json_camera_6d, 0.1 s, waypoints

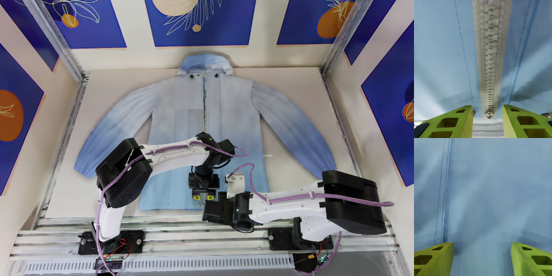R 87 199 844, 0 -12 99, 100 -2 -1, 45. L -10 205 838, -1 77 64, 100 1 0, 21. Camera 857, -1 -51 -86
{"right": {"position": [0.087, 0.199, 0.844], "rotation": [-0.019, -0.993, -0.116, 1.000, -0.018, -0.005], "gripper": 0.045}, "left": {"position": [-0.010, 0.205, 0.838], "rotation": [0.003, -0.636, 0.771, 1.000, 0.006, 0.001], "gripper": 0.021}}

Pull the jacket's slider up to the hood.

{"right": {"position": [0.093, 0.203, 0.849], "rotation": [0.011, -0.995, -0.098, 1.000, 0.014, -0.027], "gripper": 0.034}, "left": {"position": [-0.010, 0.210, 0.843], "rotation": [0.004, -0.640, 0.768, 1.000, 0.000, -0.006], "gripper": 0.018}}
